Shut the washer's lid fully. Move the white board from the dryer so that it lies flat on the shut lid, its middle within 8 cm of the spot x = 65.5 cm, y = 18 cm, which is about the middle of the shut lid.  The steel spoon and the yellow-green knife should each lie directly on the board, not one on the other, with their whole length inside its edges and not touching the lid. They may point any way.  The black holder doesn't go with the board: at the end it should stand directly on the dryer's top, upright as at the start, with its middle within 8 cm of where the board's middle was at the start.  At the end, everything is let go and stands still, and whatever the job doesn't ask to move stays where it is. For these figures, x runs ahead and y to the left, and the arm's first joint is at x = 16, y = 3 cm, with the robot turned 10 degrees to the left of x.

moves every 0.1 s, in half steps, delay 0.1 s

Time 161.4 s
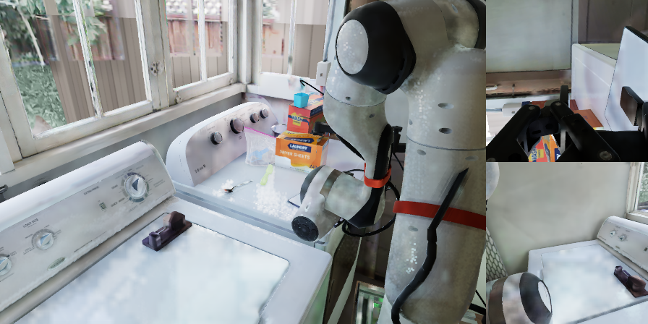C525 R588629474553511584492599492057e560510377

R534476477532466484500
R527480490530470484500
R514476511524478487500
R509478520523482489500
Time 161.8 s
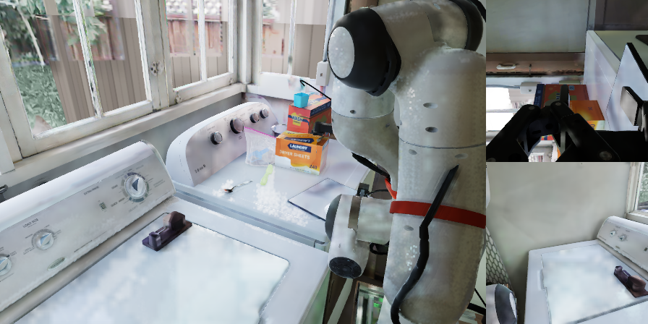C525 R594631465540501592497600500057e557512380

R506476525523484489500
R506476525523484489500
R504478524520484489500
R503480525518484490500
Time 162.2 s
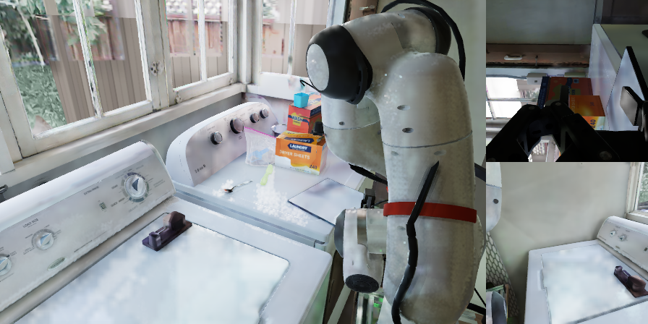C525 R596632462534496594499600504057e550517386

R500480525518486490500e444550543
R499480527520486491500e442554544
R496480527520486491500
R490478533517488491500
